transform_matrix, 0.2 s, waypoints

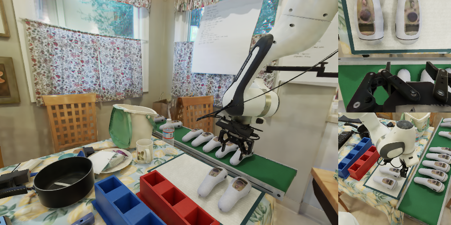R 457 -200 100, 9 -2 -100, 93 -35 9, 75. Camera 456 521 471, 39 -88 -27, -91 -41 4
matrix: 0.351 0.932 0.086 0.457 0.936 -0.350 -0.023 -0.200 0.008 0.089 -0.996 0.100; gripper: 0.075

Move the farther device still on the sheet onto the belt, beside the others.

matrix: 0.336 0.941 0.034 0.485 0.942 -0.335 -0.015 -0.116 -0.003 0.037 -0.999 0.103
